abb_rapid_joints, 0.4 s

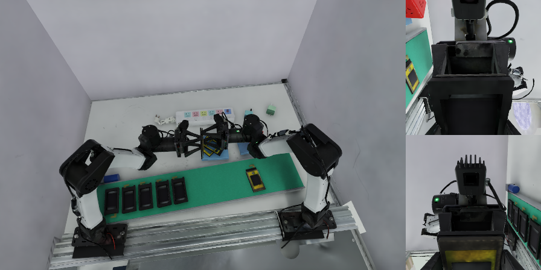R joints 35 111 51 59 -54 93, 302 -25 211, 3 100 0, -7 0 -100, 55. L joints -39 111 51 61 51 -94, 277 0 212, -2 -100 0, 6 0 100, 57. Camera -180 -6 967, 55 -1 -84, -6 -100 -3
T_ROB_R: MoveAbsJ [34.9,110.6,50.8,59.1,-53.7,93.2], vmax, fine, tool0;
T_ROB_R: g_MoveTo 55.2;
T_ROB_L: MoveAbsJ [-39.4,110.7,50.8,61.1,51.3,-94.2], vmax, fine, tool0;
T_ROB_L: g_MoveTo 56.6;

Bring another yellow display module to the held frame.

T_ROB_R: MoveAbsJ [34.4,110.8,50.8,59.6,-53.7,93.4], vmax, fine, tool0;
T_ROB_R: g_MoveTo 67.9;
T_ROB_L: MoveAbsJ [-39.1,110.7,50.8,61.1,51.2,-94.2], vmax, fine, tool0;
T_ROB_L: g_MoveTo 41.0;
